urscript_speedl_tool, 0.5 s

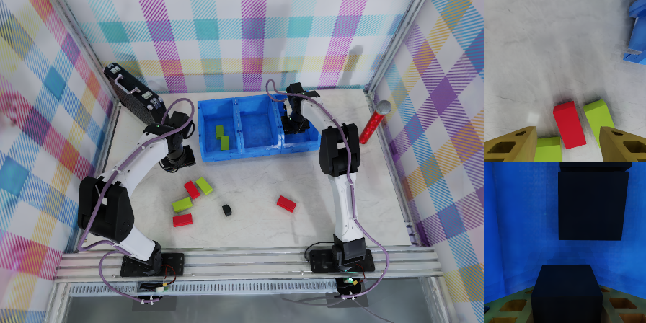R 183 934 665, -6 98 19, 99 3 15, 30. L -223 835 461, -5 98 19, 95 -1 30, 45. Camera 957, -1 87 49, 100 2 0

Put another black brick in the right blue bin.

speedl(in_tool([-0.001, 0.000, 0.000, 0.00, 0.00, -0.01]), a=5) # right
rq_move(255) # right
speedl(in_tool([0.003, 0.003, 0.000, -0.02, 0.01, 0.00]), a=5) # left
rq_move(133) # left
